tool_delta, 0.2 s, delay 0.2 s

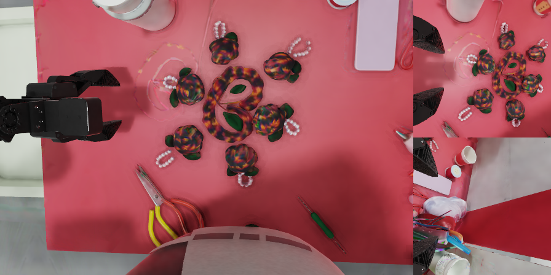R 327 616 -15, -19 59 78, 97 0 24, 92. L -244 761 -59, 40 92 0, 2 0 -100, 56. Camera 870, -11 98 -15, 99 12 0

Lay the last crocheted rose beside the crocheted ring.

L492500494500500501501
